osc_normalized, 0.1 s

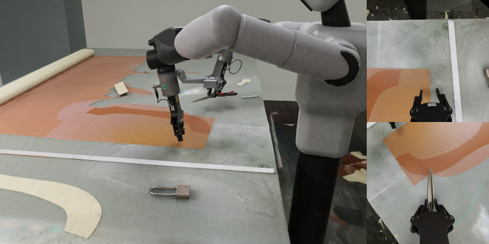R 424 -250 72, 19 36 -91, 87 -49 0, 23. L 430 128 50, -20 -3 -98, -16 99 1, 46. Camera 81 1099 522, 31 -87 -39, -94 -33 -1

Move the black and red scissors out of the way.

[0.043, -0.065, -0.005, 0.006, 0.001, -0.066, 1.00, 0.000, 0.000, 0.000, 0.000, 0.000, 0.000, -0.30]
